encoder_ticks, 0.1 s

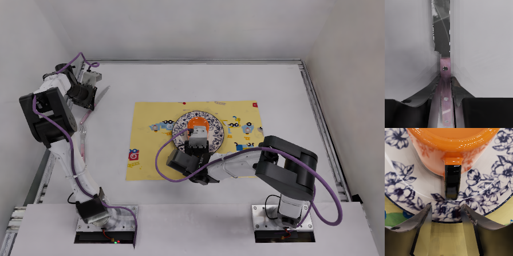R joints 69 107 53 -10 50 56, 237 -9 35, 82 -2 -57, -1 -100 2, 35. L joints 21 133 103 -42 14 40, 467 462 17, 37 -12 -92, -36 -93 -2, 12. Camera -111 12 851, 49 0 -87, 0 -100 0
2828,3261,2647,1935,2620,2685,35,2288,3556,3217,1574,2212,2507,12

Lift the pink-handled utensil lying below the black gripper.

2892,3243,2705,1825,2665,2740,45,2281,3523,3267,1469,2201,2472,0
